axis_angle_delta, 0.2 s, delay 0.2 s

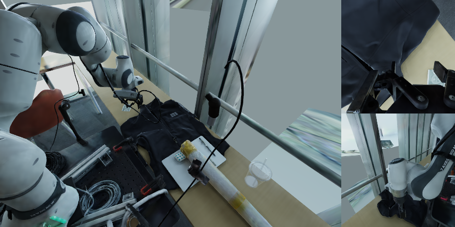R 475 399 107, -1 -1 -100, -72 70 0, 74. Camera 210 -383 804, 43 58 -69, 81 -59 0

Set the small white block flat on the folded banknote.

position: 0.6 -6.1 0.6; rotation: 0.10 -0.18 -0.98 9.8
